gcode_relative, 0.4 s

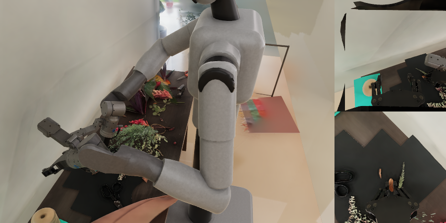R 441 139 34, 28 29 -91, 73 -68 0, 12. L 461 322 231, 77 -22 -60, -27 -96 1, 72. Camera -2 744 848, 18 -76 -62, -97 -23 0

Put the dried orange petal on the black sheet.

T1 G91 G1 X-0.3 Y1.5 Z-10.4 A-0.1 B-0.2 C0.2 S6.8
